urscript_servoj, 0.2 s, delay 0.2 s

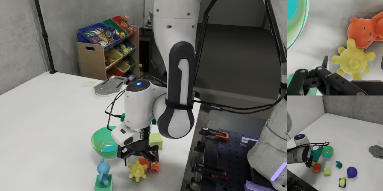R joints 0 37 2 -142 -28 179 -71, 425 64 48, 1 1 -100, -98 -20 -1, 88. Camera 242 520 657, 29 -80 -52, -94 -34 0
servoj([0.0035, 0.6459, 0.0386, -2.4785, -0.4864, 3.1219, -1.2397])
rq_move(1)

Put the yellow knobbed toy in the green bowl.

servoj([0.0442, 0.6938, 0.0066, -2.4486, -0.4870, 3.1500, -1.2235])
rq_move(0)
